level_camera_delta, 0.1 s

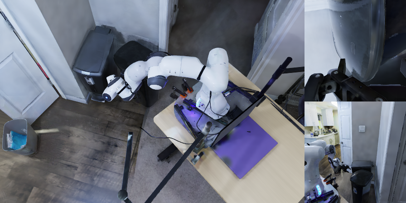R -229 1695 1080, 27 51 82, -33 85 -42, 88. Camera 1510, -1 89 45, 100 1 0

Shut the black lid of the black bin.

R499498499500500500500
